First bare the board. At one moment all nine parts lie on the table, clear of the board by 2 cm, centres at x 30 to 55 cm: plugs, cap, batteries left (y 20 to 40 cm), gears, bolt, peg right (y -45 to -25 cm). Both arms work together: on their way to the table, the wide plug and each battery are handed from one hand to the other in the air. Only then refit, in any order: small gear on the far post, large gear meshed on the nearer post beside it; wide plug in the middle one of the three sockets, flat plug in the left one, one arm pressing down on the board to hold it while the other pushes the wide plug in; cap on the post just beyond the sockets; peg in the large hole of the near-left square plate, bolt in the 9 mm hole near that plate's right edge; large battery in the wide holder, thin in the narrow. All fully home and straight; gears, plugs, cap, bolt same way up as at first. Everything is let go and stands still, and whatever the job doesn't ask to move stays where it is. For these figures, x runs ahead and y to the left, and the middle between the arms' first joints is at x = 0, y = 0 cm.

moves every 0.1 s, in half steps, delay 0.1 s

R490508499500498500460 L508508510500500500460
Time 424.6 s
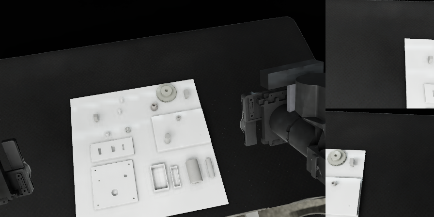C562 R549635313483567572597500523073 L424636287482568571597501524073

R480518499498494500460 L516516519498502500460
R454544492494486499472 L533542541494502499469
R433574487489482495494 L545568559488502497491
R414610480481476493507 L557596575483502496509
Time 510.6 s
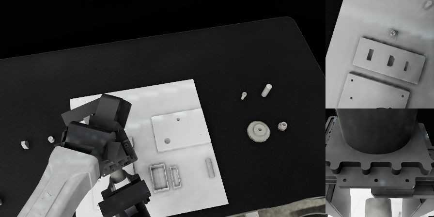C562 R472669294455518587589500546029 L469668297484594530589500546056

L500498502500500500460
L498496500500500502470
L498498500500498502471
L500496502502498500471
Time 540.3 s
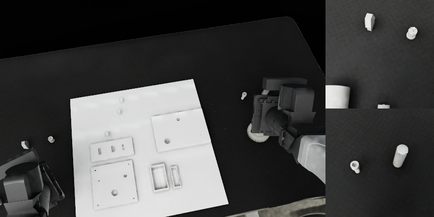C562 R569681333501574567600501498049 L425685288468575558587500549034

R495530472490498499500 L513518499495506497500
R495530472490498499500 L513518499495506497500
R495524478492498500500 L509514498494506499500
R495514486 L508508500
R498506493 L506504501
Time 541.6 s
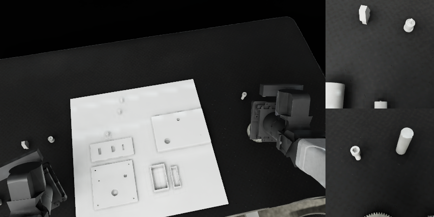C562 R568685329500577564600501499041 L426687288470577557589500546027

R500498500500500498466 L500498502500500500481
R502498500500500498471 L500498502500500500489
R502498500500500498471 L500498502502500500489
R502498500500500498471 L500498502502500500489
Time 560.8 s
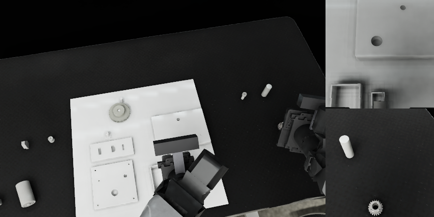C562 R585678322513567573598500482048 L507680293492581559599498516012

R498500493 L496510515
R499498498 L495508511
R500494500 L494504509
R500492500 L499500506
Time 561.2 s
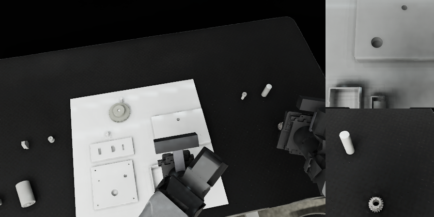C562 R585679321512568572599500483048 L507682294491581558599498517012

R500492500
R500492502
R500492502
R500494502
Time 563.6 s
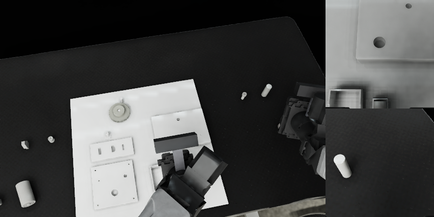C562 R587681333513565575599500483031 L507684295489581557598500518012

R495526497494500500500 L501504496
R495526497494500500500 L499504498
R495528497492500500500 L499504498
R495528495491500502500 L499504498
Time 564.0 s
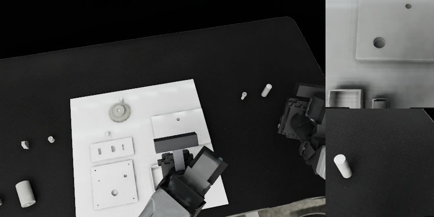C562 R586682333513565575599500483031 L507684295489581557598500518012

R495522497494500500500 L499504498
R499510498 L499504498
L499504498
L499504498
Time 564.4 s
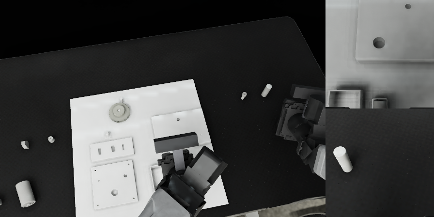C562 R586685333512567573599500484031 L507684295489581557598500518012

L499504498
L499502498
L499502498
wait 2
R500500500500502500469 L499502498500500500517
R500500500500502500469 L499500498500500500517
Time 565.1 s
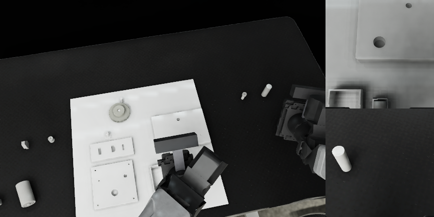C562 R586685333512567573599500483023 L507684295489581557598500518012

R498500500500500500485 L499500498500500500516
R498500500500500502488
R498500500500500502488
R498500500500500502488
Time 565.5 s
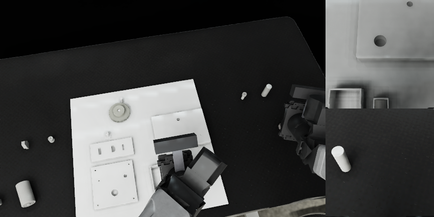C562 R586685333513567573599500483013 L507684294489581557598500518028

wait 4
L503480503503500497500
L504464507508500494500
L508432510513500489500
L509402513519500484500
L499394510521498483500
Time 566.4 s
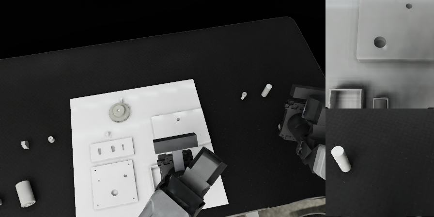C562 R586685333513567573598500482013 L507682295490581558598499518028

L486402505519498482500
L458438493513496491500
L436468486505494495500
L403484477502490500500
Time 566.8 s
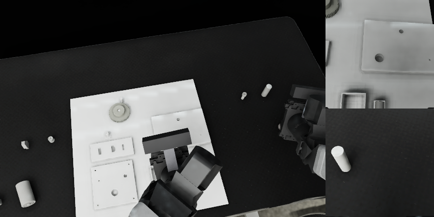C562 R586685333513567573598500482013 L504670294495576565598490519028

L382488470500490502500
L366484466502490500500
L362482465502490500500
L362486460501492502500
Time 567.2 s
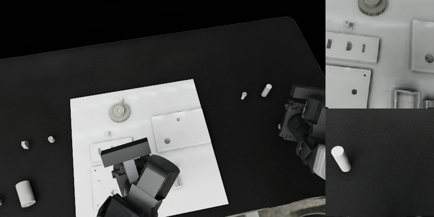C562 R586685333513567573598500482013 L483671288487577563595493529028

L362490460499494504500
L362492458499496504500
L362494458499496506500
L364494457499498506500
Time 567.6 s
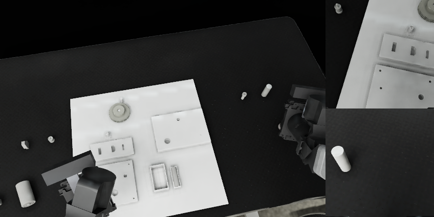C562 R586685333513567573598500482013 L457671281479578560592495539028

L366496457499500506500
L374496461499502506500
L383496464499504506500
L410498473497508505500
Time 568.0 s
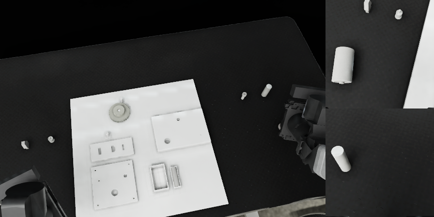C562 R586685333513567573598500482013 L432671273471578555587498549028

L431498480499510504500
L454506503501512502500
L464514518501512502500
L480520522500512502500
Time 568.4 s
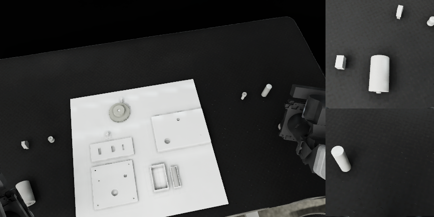C562 R586685333513567573598500482013 L419672271469577555587499550028

L489524518496508499500
L495514511498506500500
L497506505
L497500505
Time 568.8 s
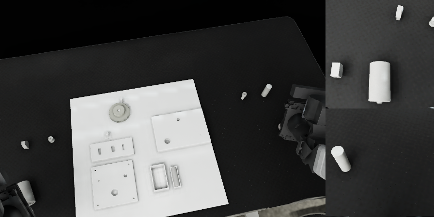C562 R586685333513567573598500482013 L418675273470578555588500548028

L497498503
L497500503
L497500503
hold
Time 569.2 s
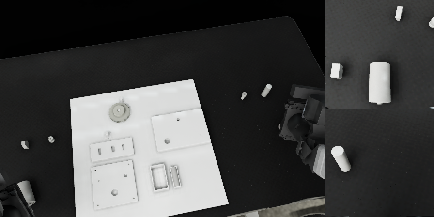C562 R586685333513567573598500482013 L417675273470578555588500547028

hold
hold
hold
R501482502504500499490 L493500513500500500525
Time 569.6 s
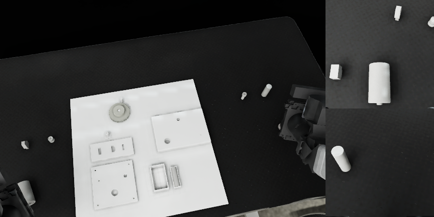C562 R586685333513567573598500482013 L417676273471578555589500546028

R505466505509500498490 L487502526500500500525
R503434511517500496490 L476498544500500500513
R499402518528500495490 L467484564
R485388525533496494490 L465476572509498504500
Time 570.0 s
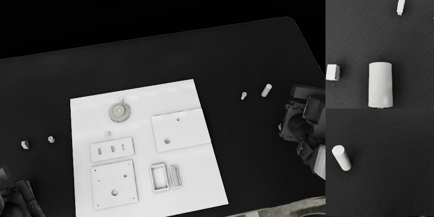C562 R586682332513566574598500482013 L416679275472581552589500546052

R473396526530494495490 L469480564509498504500
R444428525521488497490 L479500540505498503500
R425448526517484498490 L485516525
R395456531515480500490 L494518515
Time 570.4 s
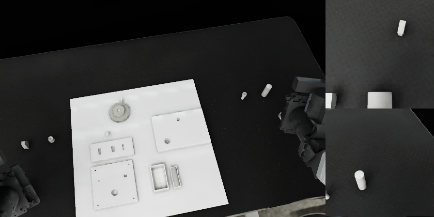C562 R580672335509558581599501488013 L412680284471579554588500547052

R376454534513476499490 L501524504
R360452540513474499490 L505526495
R357458542513474499490 L506526491
R358472540509476498490 L506520493
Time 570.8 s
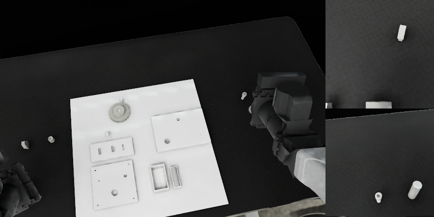C562 R558668339495556583600502505013 L411683285470577556588500547052

R357482535506476500490 L505516495
R357482535506476500490 L506514493
R354478537506474500490 L506510493
R352476536506474500490 L505508495
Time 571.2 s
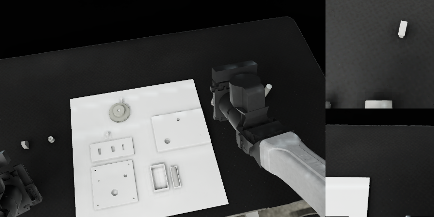C562 R532667344480555581597501523013 L411684285471578556588500547052

R350476536508472500490 L505506497
R350478536508472502490 L505506497
R350480536508472502490 L503506497
R347480533506470501490 L503504497
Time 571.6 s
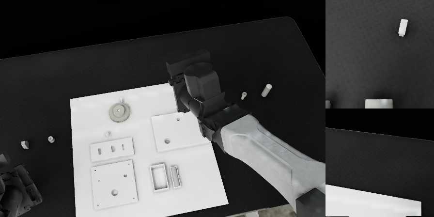C562 R507665349467554577592501539013 L411685285471578555588500547052

R344480530506468500490
R355480527508468500490
R368480524508470502490
R396494519506474500490
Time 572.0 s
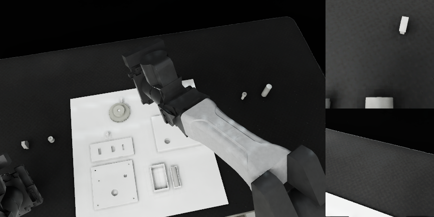C562 R483664353456554571585501552013 L411685284471578555588500547052

R415508515504478499490
R443534506499484496490
R461556500496490493490
R474560497496492493490
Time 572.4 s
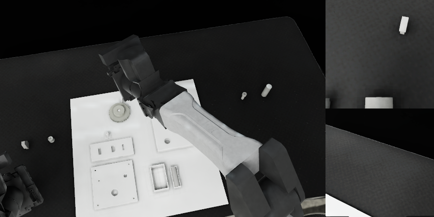C562 R472666355450556566580501559013 L411685284470578555588500547052

R478554496497494495490
R482534499499494496490
R482518499
R483510502
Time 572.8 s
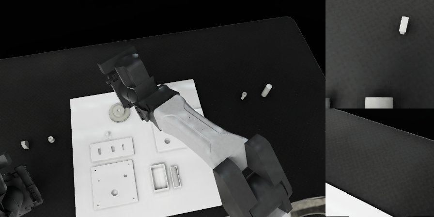C562 R471676354452561563580501560013 L411685284470578555588500547052

R483506502504496501490
R483506502
R483504502
R483504502
R483502502504496501490
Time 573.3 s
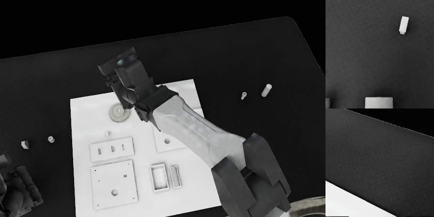C562 R471677354452562563580501560013 L411685284470578555588500547052

R483502502
R485500502
R491494504
R495490505
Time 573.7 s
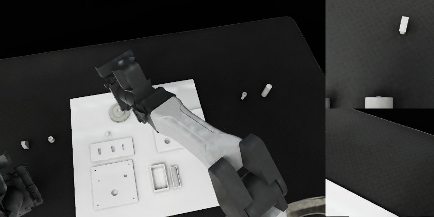C562 R469678354451561562579501561013 L411685284470578555588500547052

R499492504
R500496502
hold
hold
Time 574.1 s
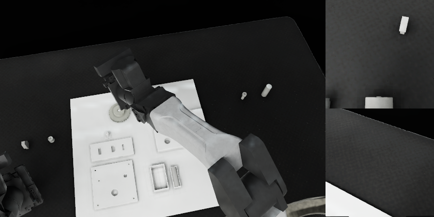C562 R469677354451560563579500561013 L411685284470578555588500547052

R499500498 L500500500500502500460
R495500497 L500500500500502500460
R495500497 L500500500500502500463
R495500497 L500500502500502498472
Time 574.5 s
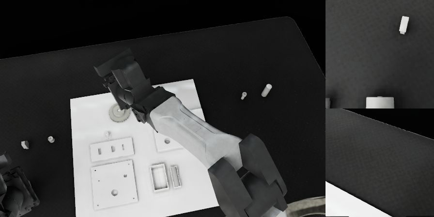C562 R469677354451560563579500562013 L411685284470578555588500547029

R497500497 L500500502500502500472
L500500502500500500472
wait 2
R500504498
R500508498498500500490
R502512499
R502514499
R502516499
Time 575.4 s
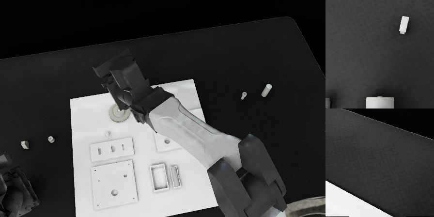C562 R468677354450560563579500562013 L411685284470578555588500547029

R502516499497500497490
R503518497
R503518497
R505514497
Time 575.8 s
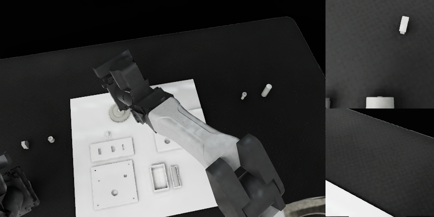C562 R468678354451561562579500562013 L411685284470578555588500547029

R505512497
R503512497
R503510497
R505510497
R503510497
R503510497
R503510497
R503508497
R503508497
R503508497
R503508497
R503508497
R503508497
R503508497
R503508497
R503508497
R503506497
R503506497
R500504498
